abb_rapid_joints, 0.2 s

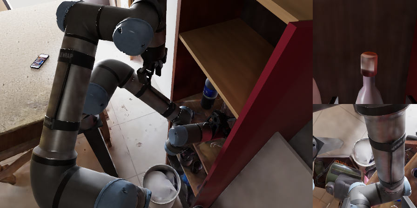R joints -40 -76 -67 -126 90 -75, 303 -91 647, 1 1 -100, 82 57 1, 64. L joints -130 -127 -90 20 124 -11, 630 -262 389, 96 -9 -25, -9 -100 0, 80. Camera 113 -574 1194, 23 56 -80, 92 -39 0
T_ROB_R: MoveAbsJ [-39.6,-76.1,-67.0,-126.2,90.1,-74.8], vmax, fine, tool0;
T_ROB_R: g_MoveTo 63.7;
T_ROB_L: MoveAbsJ [-130.2,-127.4,-90.3,20.0,123.9,-10.7], vmax, fine, tool0;
T_ROB_L: g_MoveTo 79.9;

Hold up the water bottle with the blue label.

T_ROB_L: MoveAbsJ [-131.3,-124.9,-92.5,19.0,124.9,-11.3], vmax, fine, tool0;
T_ROB_L: g_MoveTo 79.8;
